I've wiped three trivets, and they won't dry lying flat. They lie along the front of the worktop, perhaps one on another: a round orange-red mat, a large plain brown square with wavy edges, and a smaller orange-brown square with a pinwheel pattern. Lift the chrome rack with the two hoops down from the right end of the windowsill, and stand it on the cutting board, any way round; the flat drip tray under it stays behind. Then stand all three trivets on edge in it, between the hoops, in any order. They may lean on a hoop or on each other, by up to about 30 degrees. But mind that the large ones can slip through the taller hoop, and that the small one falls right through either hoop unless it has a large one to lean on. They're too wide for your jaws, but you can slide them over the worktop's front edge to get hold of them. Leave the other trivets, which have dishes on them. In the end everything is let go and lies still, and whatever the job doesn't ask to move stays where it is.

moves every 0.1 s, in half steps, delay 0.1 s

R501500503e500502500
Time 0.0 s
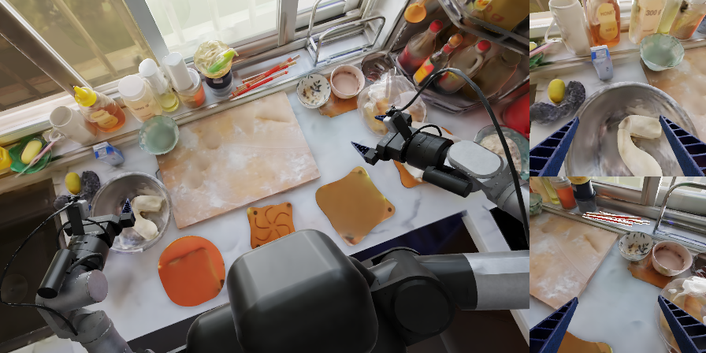C576 R566719343440557556568499574104e626636254 L391725292490560579599497515104e424708185

R506496513505500498500e502506501
R515494529512500496500e502512501
R522492543519502495500e504520501
R527490553523502492500e503526503
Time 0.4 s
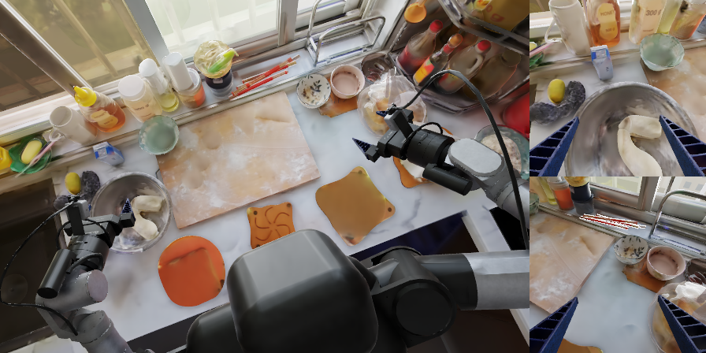C576 R568718347441554559567493574104e627638254 L391725292490560579599497515104e424708185

R528488560524502488500e502532505
R532486568528502487500e501536509
R532488572529502485500e499540515
R533492575528504483500e497544518
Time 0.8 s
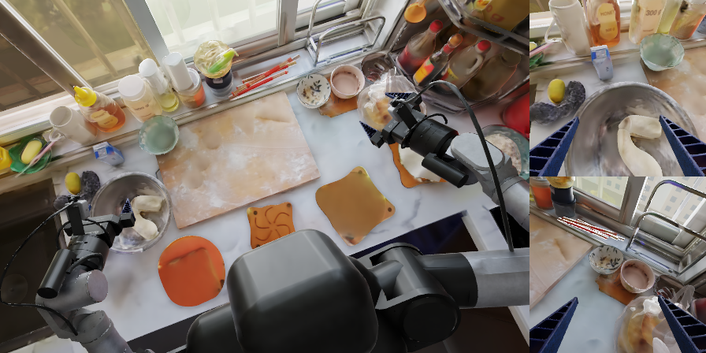C576 R574715360446547570566472570104e627645256 L391725292490560579599497515104e424708185

R528492577531502482500e495546524
R524496578529502479500e490546531
R517498577526502478500e486542535
R507498576525500475500e482540540
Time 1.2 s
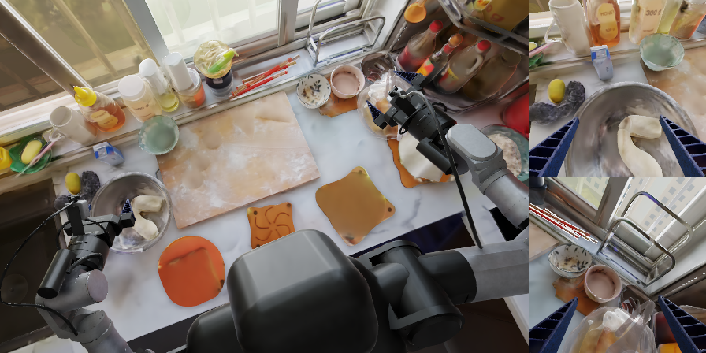C576 R579714376453538580561448560104e625654261 L391725292490560579599497515104e424708185

R502500574523500473500e479538543
R494500573522500470500e475536548
R487496572520498469500e472532549
R481496568518496470500e469530548
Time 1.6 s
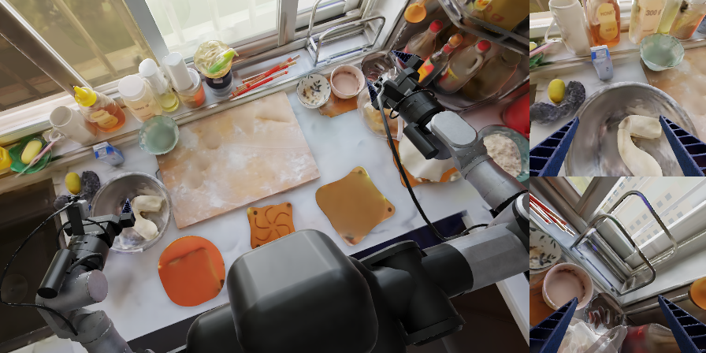C576 R579713394461533586544424549104e620662272 L391725292490560579599497515104e424708185

R478492564517496472500e468526545
R473490558514496473500e468520545
R475486555513496473500e468512544
R475486548512496475500e470506538
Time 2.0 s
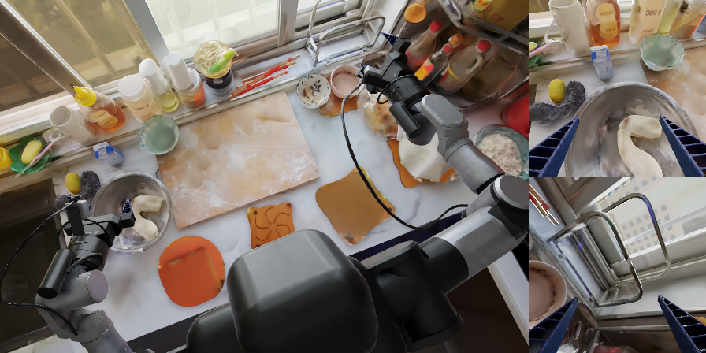C576 R574712405464531588526413542104e615666280 L391725292490560579599497515104e424708185

R478486541510498478500e474504533
R482488531509498482500e479500526
R485488522507498488500e485500518
R493494512503500493500e492500510
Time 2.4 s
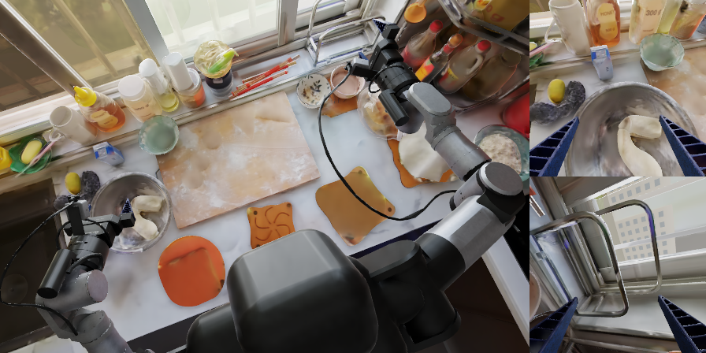C576 R570709412467530590512407535104e610666287 L391725292490560579599497515104e424708185

R498498506e496500505
hold
hold
hold
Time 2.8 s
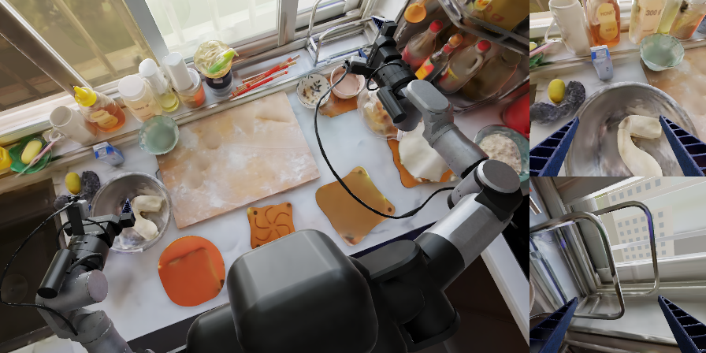C576 R569708413468530590510407534104e608667288 L391725292490560579599497515104e424708185

hold
R496506509502498494460
R492510521505496487460
R489512524508494486460
R489510524508494486470
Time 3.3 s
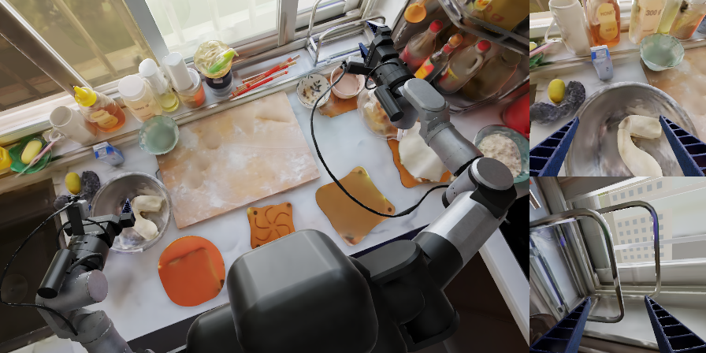C576 R568710416467529590503405532064e606668290 L391725292490560579599497515104e424708185

R496508516505498491483
R495504518505498493494
R491508522503498493500
R490508526503498493500
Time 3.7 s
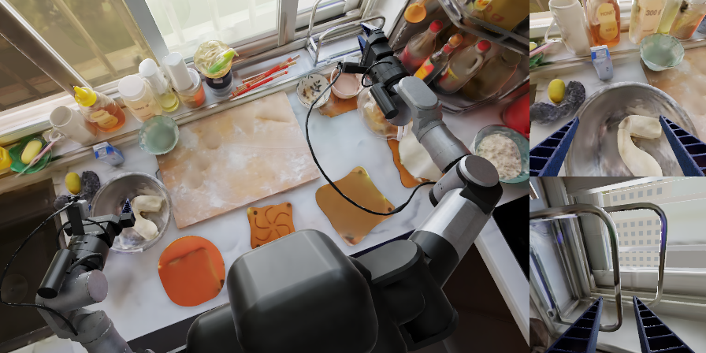C576 R566712420467528590496404528040e602672292 L391725292490560579599497515104e424708185

R490508526505498491500
R495508519505498493500
R494506521
R494504526
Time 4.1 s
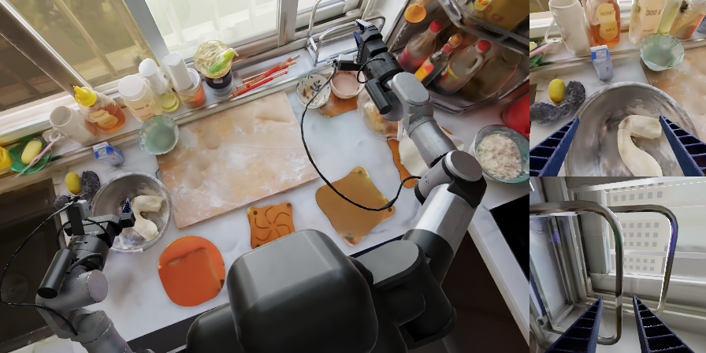C576 R564714425467527590491404526040e595675296 L391725292490560579599497515104e424708185

R492506527
R495506524
R499502513500502500460
R501500503500502500460
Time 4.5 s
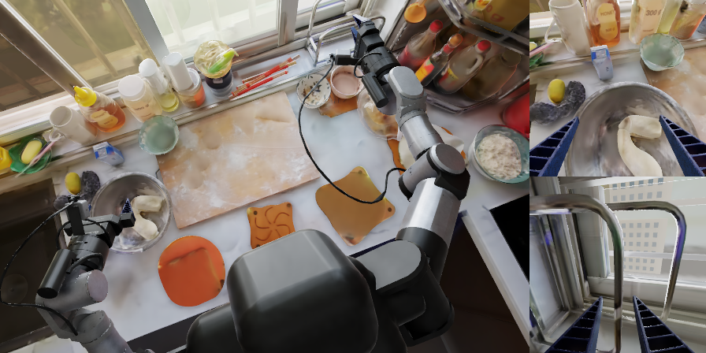C576 R563715429467527591491404526033e588676300 L391725292490560579599497515104e424708185

R500500500498500499475
R500500500500498500491
R500500500501498498491
R500500500500500500491
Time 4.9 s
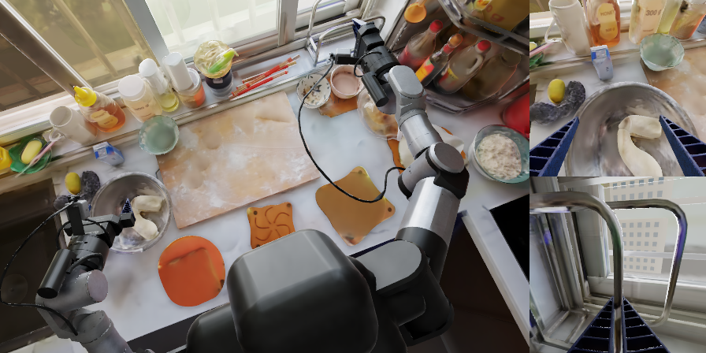C576 R563715430467527590491404526010e588675300 L391725292490560579599497515104e424708185

R500488500
R500476500
R498466499
R497462503
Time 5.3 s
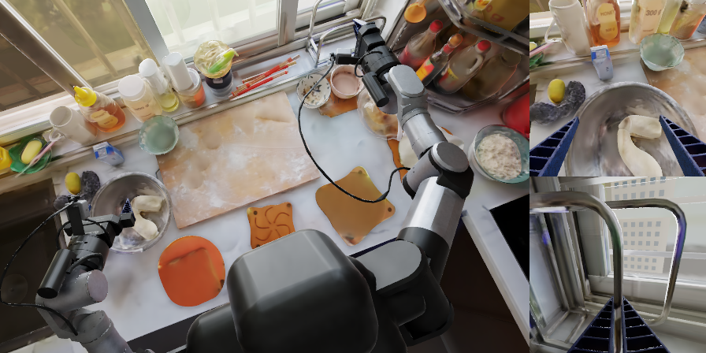C576 R563714429468529590491404527010e590673300 L391725292490560579599497515104e424708185

R494460498
R494456493
R494456489504498500492
R494462487
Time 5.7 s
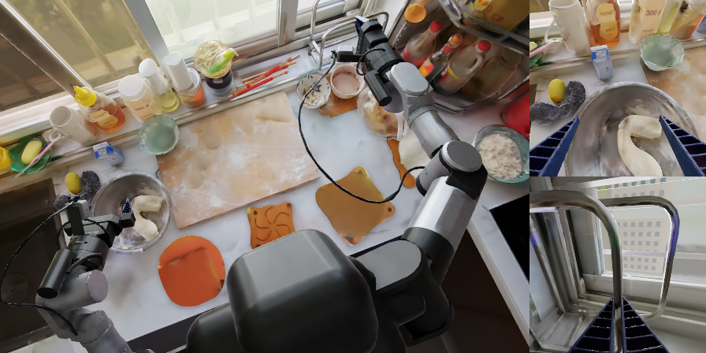C576 R563709427468529590490404527009e595669299 L391725292490560579599497515104e424708185

R496460488
R495458490506500502492
R497460492
R495460490
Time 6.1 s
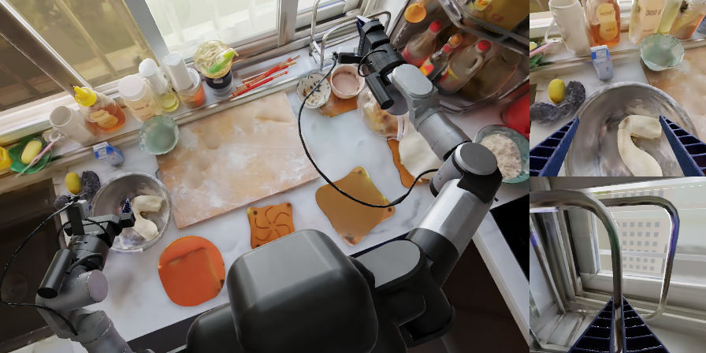C576 R563705424468528590489404526009e600666297 L391725292490560579599497515104e424708185

R497456490504500500492
R496458488
R494458487506498500492
R496458488506498500492
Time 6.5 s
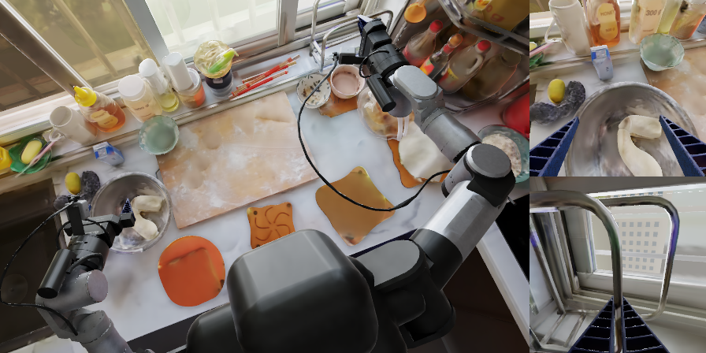C576 R562700420468527591489404525009e604662295 L391725292490560579599497515104e424708185

R498456489
R498452489
R498462495
R496462494506500500492
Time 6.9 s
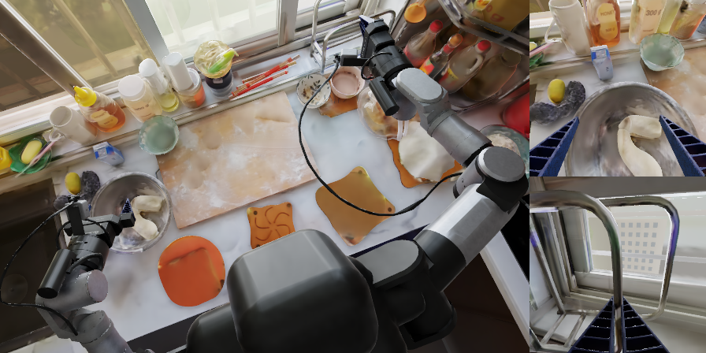C576 R562696417468527591488404524009e607658292 L391725292490560579599497515104e424708185

R499456491506500500492
R497450490506500500492
R497452490506500500492
R496454488506500500492
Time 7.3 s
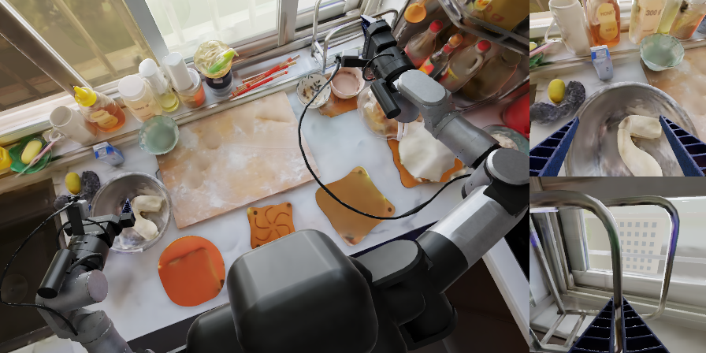C576 R562692414468526591488404523009e610655290 L391725292490560579599497515104e424708185

R496454488506500500492
R495452490506500500492
R496460494
R497470501
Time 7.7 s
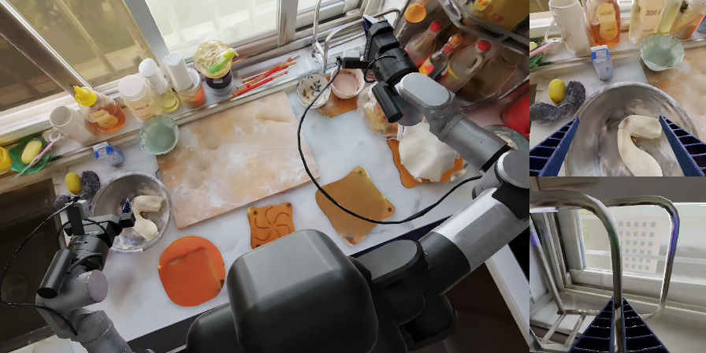C576 R561687410468525591488403522009e612651288 L391725292490560579599497515104e424708185

R500476506
R500476506
R500474506
R500474506
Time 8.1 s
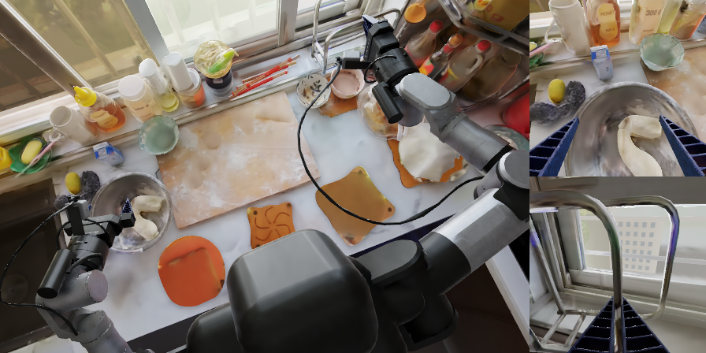C576 R561687410468525591488403522009e612650288 L391725292490560579599497515104e424708185

R498480506
R499490504
R501494503
hold
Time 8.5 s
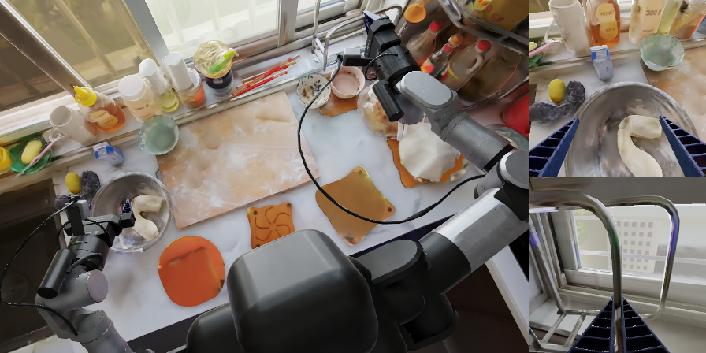C576 R561684411468523592488403521009e612650288 L391725292490560579599497515104e424708185

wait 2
R488504493501496498492e500502500
R457520477499488497492e500506500
R414542452497478497492e497510501
R374564420498468495492e497516503
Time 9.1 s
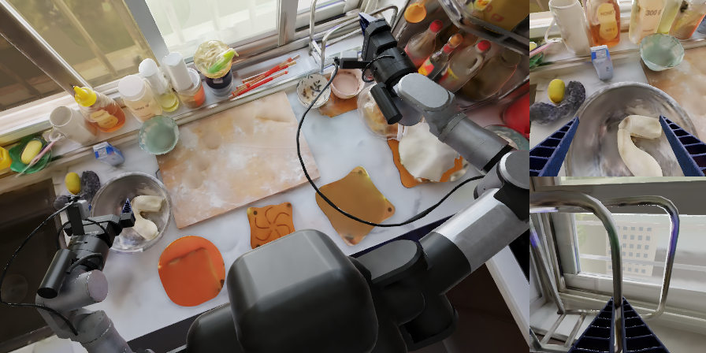C576 R556685408464523590485403519009e612651288 L391725292490560579599497515104e424708185

R349570391497460497492e497520503
R335566366496454499492e497522503
R332558341495450502492e495522502
R339544323495450507492e495522502
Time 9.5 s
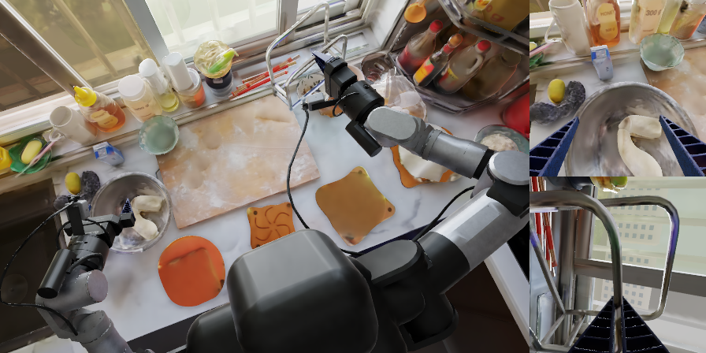C576 R520699380435525572477403513009e611655289 L391725292490560579599497515104e424708185

R354526316496452511492e495522502
R377510322494458515492e495520502
R406498344494464515492e496516500
R433492378496472511492e497512501
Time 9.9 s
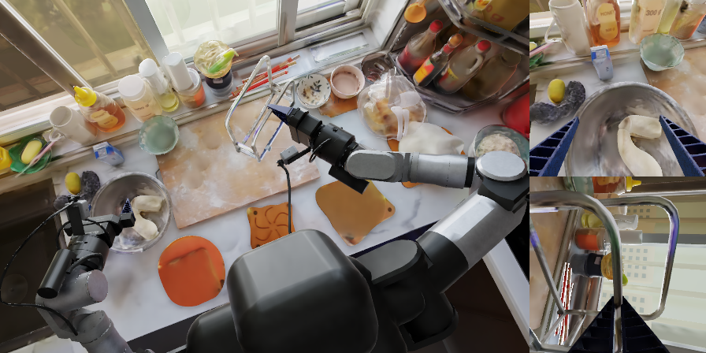C576 R497702348416521550482402509009e610658289 L391725292490560579599497515104e424708185

R462492426495484507492e498508499
R484496468496494505492e498506499
R495500490
R498504495
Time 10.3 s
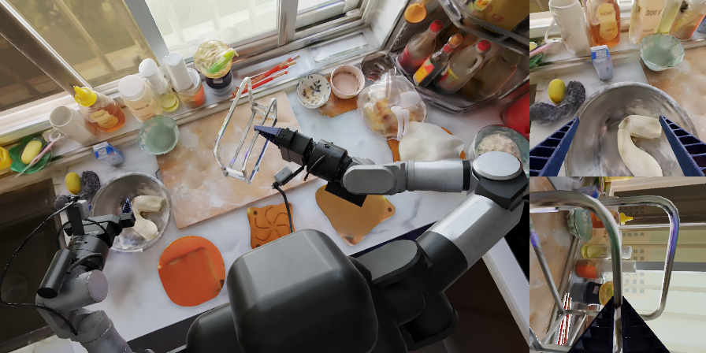C576 R490700336410518541485402509009e610659289 L391725292490560579599497515104e424708185

R498504495
R498504493
R500502496
hold
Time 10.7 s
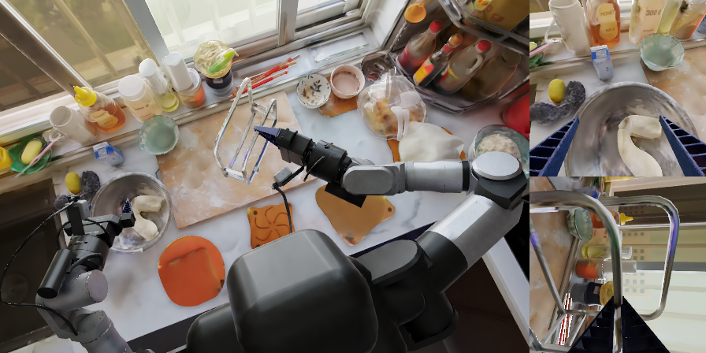C576 R490700336411518541485402509009e610660289 L391725292490560579599497515104e424708185

hold
hold
R493506491500508500492
R487510484500518500492
R480512475498518499492
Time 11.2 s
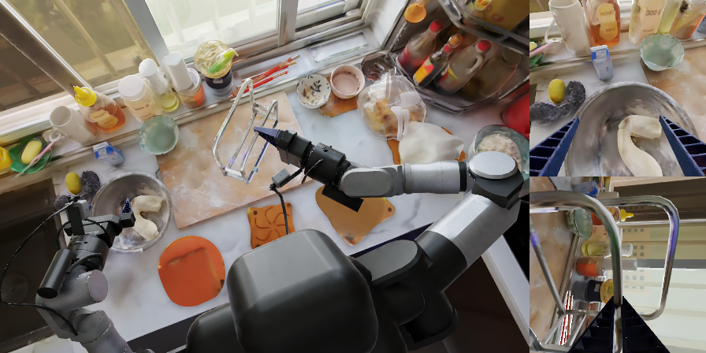C576 R489702335414518548485402510009e608663290 L391725292490560579599497515104e424708185

R481508476499514502492
R483508478499516502492
R483512478500518500492
R480512475500518500492
